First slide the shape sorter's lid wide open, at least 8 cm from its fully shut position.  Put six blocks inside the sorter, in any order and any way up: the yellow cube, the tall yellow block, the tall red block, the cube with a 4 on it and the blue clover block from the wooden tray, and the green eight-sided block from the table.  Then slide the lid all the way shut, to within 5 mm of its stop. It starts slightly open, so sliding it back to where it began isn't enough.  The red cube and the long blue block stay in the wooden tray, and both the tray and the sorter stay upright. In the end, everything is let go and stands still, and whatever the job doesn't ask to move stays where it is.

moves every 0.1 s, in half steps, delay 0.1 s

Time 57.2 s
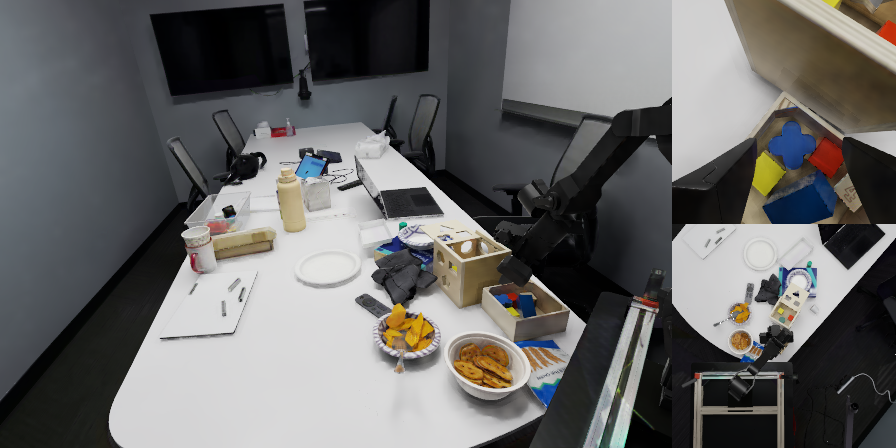C525 R592627428467589532567497574050

R503512499
hold
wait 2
R500512500
R499524502
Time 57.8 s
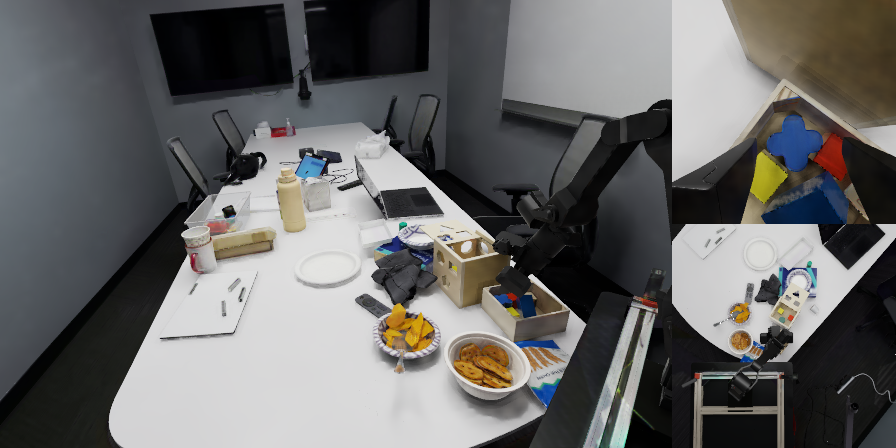C525 R592631428468589533568498573050

R500530500
R500530500
R500530500
R499530502
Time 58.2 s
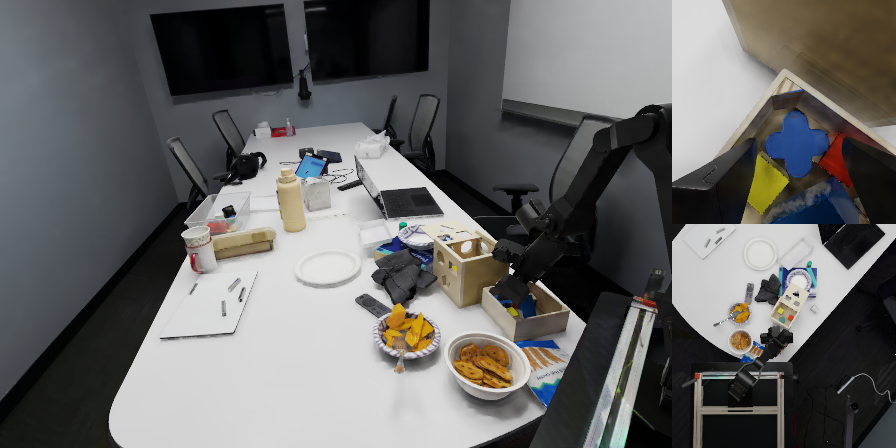C525 R592636428468589533568498573050

R500524500
R502516501
R500510500
R499506502
